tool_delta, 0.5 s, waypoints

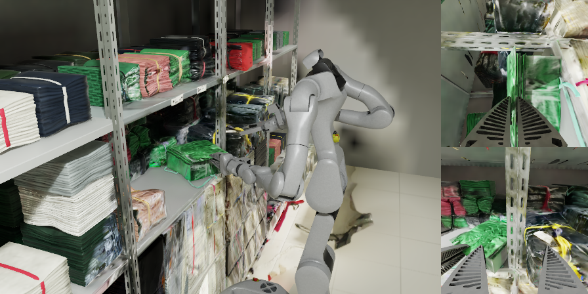R 135 643 2022, -86 35 37, 39 0 92, 119. L -42 748 1897, -56 8 82, 4 100 -6, 10. Camera 870, 0 34 94, 100 0 0

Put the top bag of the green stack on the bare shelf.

L500433511501499501490
